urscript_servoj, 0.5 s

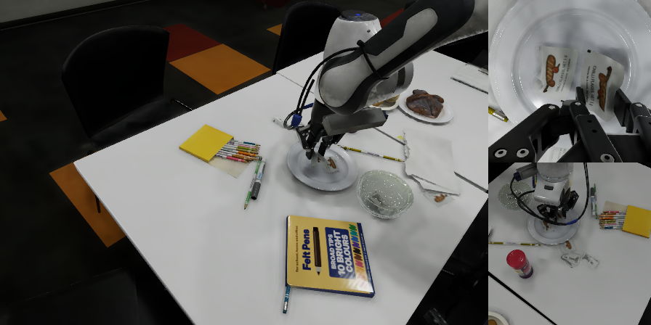R joints 4 38 -4 -111 5 148 14, 609 -7 40, -2 0 -100, 33 94 0, 33. Camera 258 536 591, 54 -46 -70, -59 -80 8
servoj([0.0629, 0.6627, -0.0757, -1.9390, 0.0818, 2.5883, 0.2432])
rq_move(158)

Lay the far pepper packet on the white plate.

servoj([0.0746, 0.7139, -0.0765, -1.9173, 0.0982, 2.6297, 0.2797])
rq_move(186)
